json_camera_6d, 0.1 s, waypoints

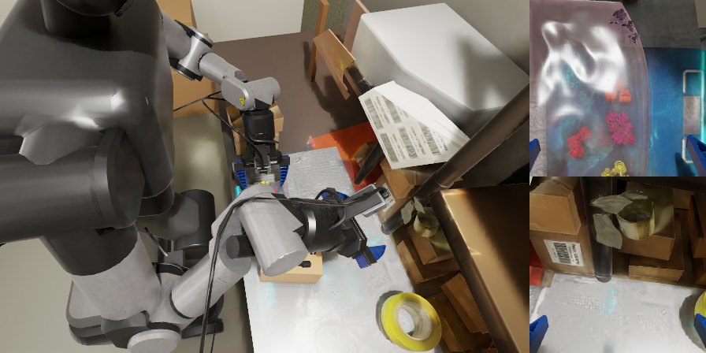R 217 104 570, 76 10 64, 33 79 -52, 102. L -4 25 827, 7 88 47, -99 11 -7, 102. Camera 807, 0 -52 -85
{"right": {"position": [0.217, 0.104, 0.570], "rotation": [0.555, -0.609, -0.567, 0.333, 0.787, -0.520], "gripper": 0.102}, "left": {"position": [-0.004, 0.025, 0.827], "rotation": [0.113, 0.459, -0.881, -0.991, 0.113, -0.068], "gripper": 0.102}}

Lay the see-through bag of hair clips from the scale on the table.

{"right": {"position": [0.217, 0.104, 0.570], "rotation": [0.555, -0.609, -0.567, 0.333, 0.787, -0.520], "gripper": 0.102}, "left": {"position": [-0.010, 0.037, 0.827], "rotation": [0.076, 0.473, -0.878, -0.996, 0.076, -0.045], "gripper": 0.102}}
